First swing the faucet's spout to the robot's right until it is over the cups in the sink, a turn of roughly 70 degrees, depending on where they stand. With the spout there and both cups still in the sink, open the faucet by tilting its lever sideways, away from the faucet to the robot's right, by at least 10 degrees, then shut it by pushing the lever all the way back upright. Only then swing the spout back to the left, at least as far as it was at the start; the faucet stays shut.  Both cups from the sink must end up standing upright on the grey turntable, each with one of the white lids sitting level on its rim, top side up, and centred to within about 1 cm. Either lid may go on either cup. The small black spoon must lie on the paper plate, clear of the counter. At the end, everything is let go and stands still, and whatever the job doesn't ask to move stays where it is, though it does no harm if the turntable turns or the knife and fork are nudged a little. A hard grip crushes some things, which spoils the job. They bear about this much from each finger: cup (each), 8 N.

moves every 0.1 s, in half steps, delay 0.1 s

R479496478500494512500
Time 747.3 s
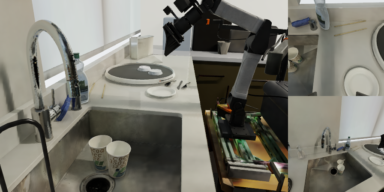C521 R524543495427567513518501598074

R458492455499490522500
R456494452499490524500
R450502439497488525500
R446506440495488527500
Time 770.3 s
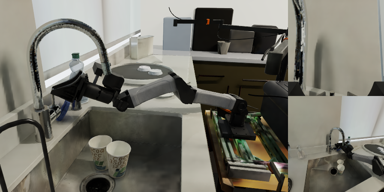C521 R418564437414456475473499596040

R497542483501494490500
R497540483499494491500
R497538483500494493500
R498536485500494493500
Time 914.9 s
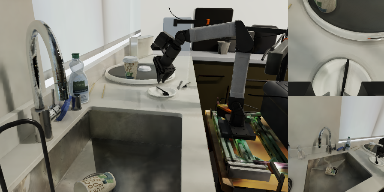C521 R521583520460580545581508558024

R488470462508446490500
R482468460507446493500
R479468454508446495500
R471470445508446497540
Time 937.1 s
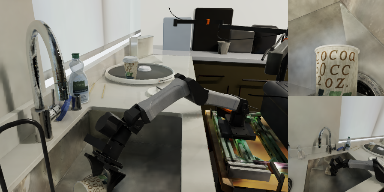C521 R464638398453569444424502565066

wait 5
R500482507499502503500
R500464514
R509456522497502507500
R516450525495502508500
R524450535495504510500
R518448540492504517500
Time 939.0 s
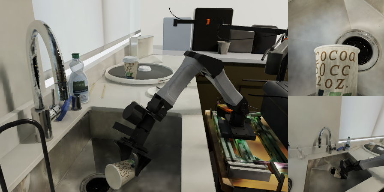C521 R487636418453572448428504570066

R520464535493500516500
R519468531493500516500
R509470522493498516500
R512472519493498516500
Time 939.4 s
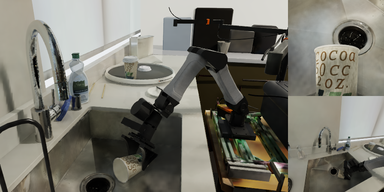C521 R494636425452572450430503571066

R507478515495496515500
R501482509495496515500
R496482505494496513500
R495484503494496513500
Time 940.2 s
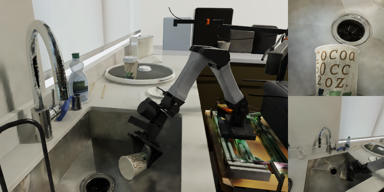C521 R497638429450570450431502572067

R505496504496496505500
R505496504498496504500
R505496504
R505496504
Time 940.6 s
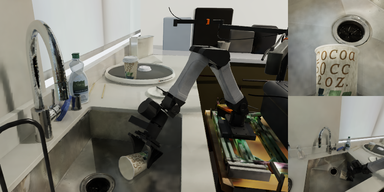C521 R497638429449570449431502572067

R505496504
R505496504
R503496505
R503496501
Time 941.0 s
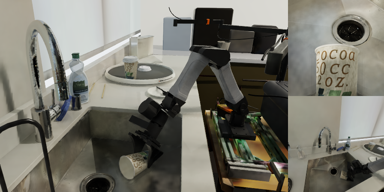C521 R498638430449569449430502572067

R501496497
R500496496
R498496497
R498496497
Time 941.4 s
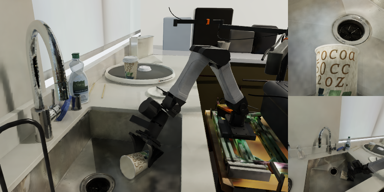C521 R498637430449569448430502571067

R498496497
R498496497
R498496497
R498496497
R498496497
R497496499
hold
hold
R499498498
R499498498
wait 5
R505506504503500498508
R513512509505500492508
R521516511514500482506
R532520513524500471500
R528516515533502465500
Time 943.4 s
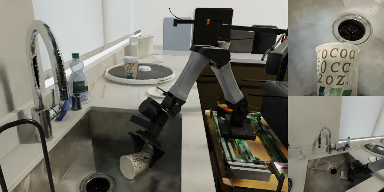C521 R500638431453572449429504571075

R521512515537502465500
R522516517540502463500
R531530523543502456500
R541548531547502451500
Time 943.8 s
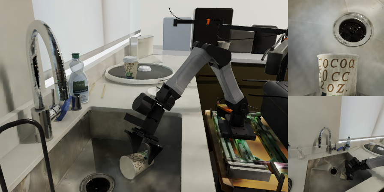C521 R496631428458580456429502571075

R551562536549502446500
R558562539550502445500
R558554539552502447500
R553544535551500449500
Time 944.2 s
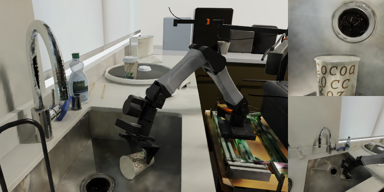C521 R497633429473591470430503572075

R550538535549500450500
R542538530543500456500
R541538531539500461500
R541540531534502464500
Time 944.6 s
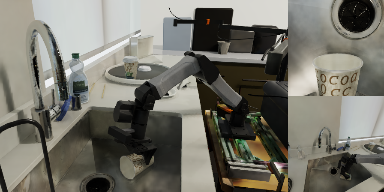C521 R496632428483597480430502572075

R536540527530502472500
R531538523526500477500
R525538517522500479500
R517538513520500483500
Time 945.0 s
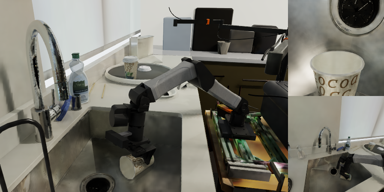C521 R497632429490599487430503572075

R518538514518500484500
R526538519518502484500
R529538520518502484500
R526538519518502487500
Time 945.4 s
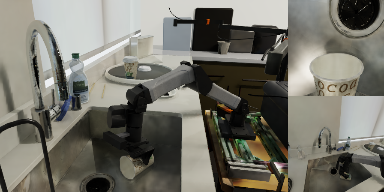C521 R496632428492599488430503571075

R523540518516502488500
R522540517516502488500
R521536515513500490500
R516526511509500492500
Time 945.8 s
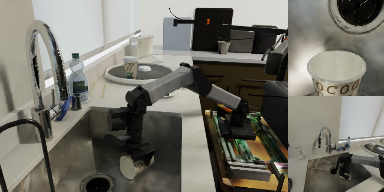C521 R498636430496600493430502572075

R509508506
R502502503
hold
hold
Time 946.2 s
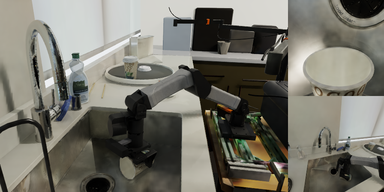C521 R499637430497600496430501572075

hold
R499502498498500501492
R499502498498500501492
hold
hold
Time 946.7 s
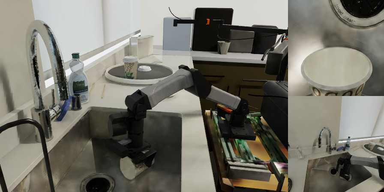C521 R499637430498600496430501572069

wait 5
R500494500
R503488501499500498500
R504480502
R504474502
R504474502
R503474501
R503474501
R503474501
R503474501
R500474500
R499476498
R496480498
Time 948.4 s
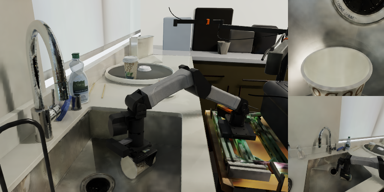C521 R500635431499600496430502572069

R496486498
R497488499
R496488498
R495490496
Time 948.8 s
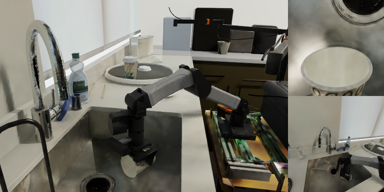C521 R500635431499600497430502572069

R495490496
R494492499
R494492499
R494492499
R496492498
R496492498
R496494498
hold
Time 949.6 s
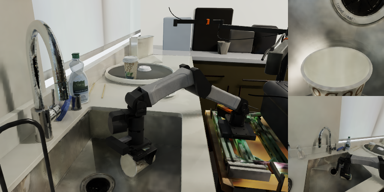C521 R500634431498600496430501572069

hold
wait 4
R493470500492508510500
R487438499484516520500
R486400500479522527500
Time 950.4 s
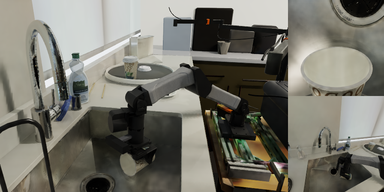C521 R500631431496600495431501573069

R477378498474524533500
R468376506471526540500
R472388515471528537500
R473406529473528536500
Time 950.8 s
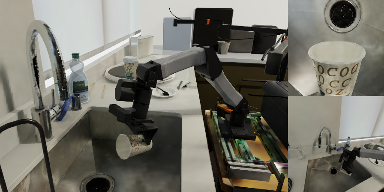C521 R498610432478596486439498579065

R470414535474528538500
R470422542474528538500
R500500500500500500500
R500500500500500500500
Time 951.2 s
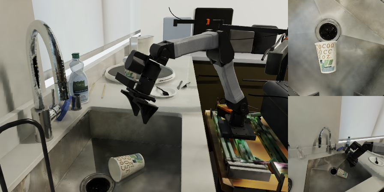C521 R495591440456587479452496587065

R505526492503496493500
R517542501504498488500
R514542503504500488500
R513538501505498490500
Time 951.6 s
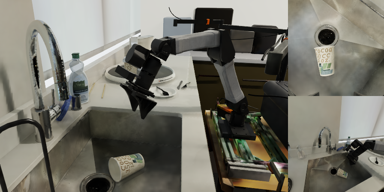C521 R494590439455587479451496587065

R513538501505498490500
R520566494509494480509
R528594487514492470509
R526592486514490470505
R526606481515488464500
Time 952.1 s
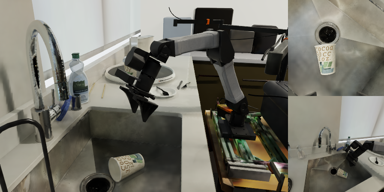C521 R496596437462590480449497586075

R520602483517488466500
R512594481514488470500
R508598476514488470500
R510602475514488470500
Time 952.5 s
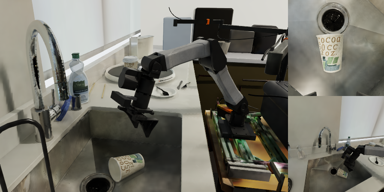C521 R497608435474595484445499584075

R507590477512490474500
R507582481511492479500
R503570486508492486500
R497562488505494490500
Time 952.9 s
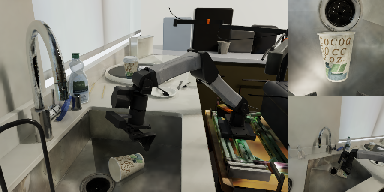C521 R497620431484598488442501582075

R495554489505494492500
R499552491503496493500
R503550493503496493500
R503548493503496493500
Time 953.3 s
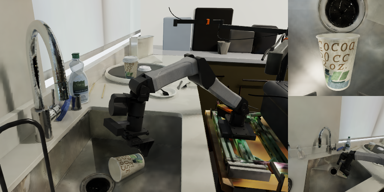C521 R496624430486598489441501581075

R503554493503496493500
R503556493503496493500
R499554491
R496550490
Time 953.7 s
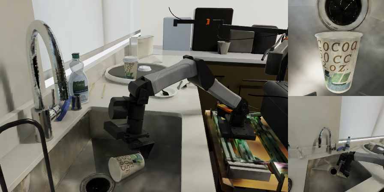C521 R497627430488599490441502581075

R496546490
R495540492
R495536492
R497536492
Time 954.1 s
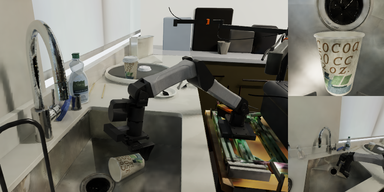C521 R496628430489599490441502581075

R497536492
R497536492
R500534493
R500522496
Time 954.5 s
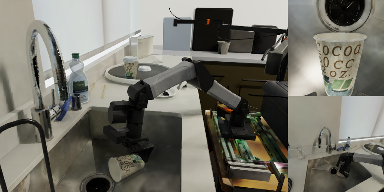C521 R496632429489599490440502580075

R499508498
R496496498
R494492499
R497494499
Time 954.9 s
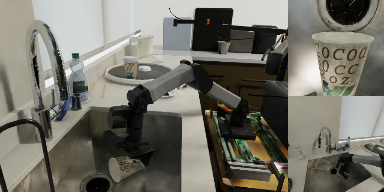C521 R496634429490599490440502580075

R498494501
R497494499
R498494501
R497494499
R497494499
R500494500
R498494501
R500494500
R500494500
R500494500
R500494500
R500496500
R500496500
R492500495499502503500
R483504492498504504500
R476508489496504505500
R475518487496504505500
R482536490
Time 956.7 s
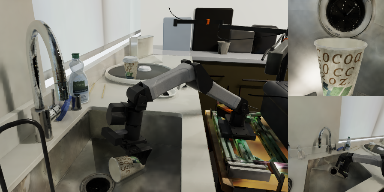C521 R493630427485598488440501580075

R490550492501504494500
R495552496501506494500
R503546501502506492500
R500538500501506494500
